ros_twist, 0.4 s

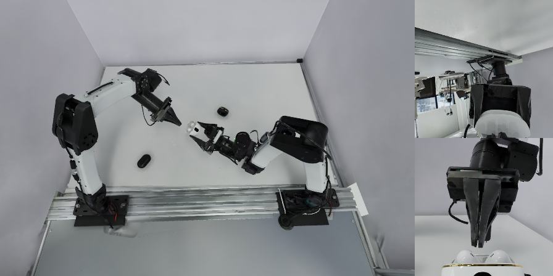R 228 26 180, 50 85 13, 83 -52 21, 54. L 265 98 182, -41 -74 -53, 80 -57 17, 4. Camera -197 -12 876, 49 0 -87, -3 -100 -2

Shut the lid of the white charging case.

right_twist: {linear: {x: 0.000, y: 0.000, z: 0.000}, angular: {x: 0.00, y: 0.00, z: 0.00}}
right_gripper: {position: 0.044}
left_twist: {linear: {x: 0.008, y: 0.003, z: -0.019}, angular: {x: -0.22, y: 0.18, z: 0.03}}
left_gripper: {position: 0.000}
